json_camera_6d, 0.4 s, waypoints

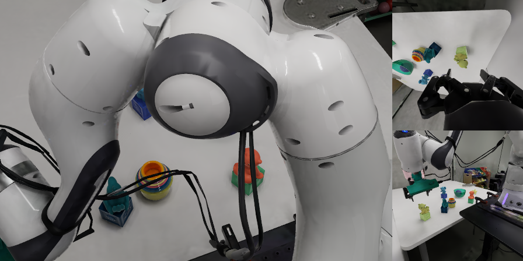R -344 164 1025, -3 13 99, -94 33 -7, 88. Camera 1135, 0 -57 -82
{"arm": {"position": [-0.344, 0.164, 1.025], "rotation": [0.336, 0.935, -0.110, -0.942, 0.330, -0.067], "gripper": 0.088}}

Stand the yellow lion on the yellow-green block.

{"arm": {"position": [-0.347, 0.163, 1.025], "rotation": [0.333, 0.937, -0.107, -0.943, 0.328, -0.063], "gripper": 0.087}}
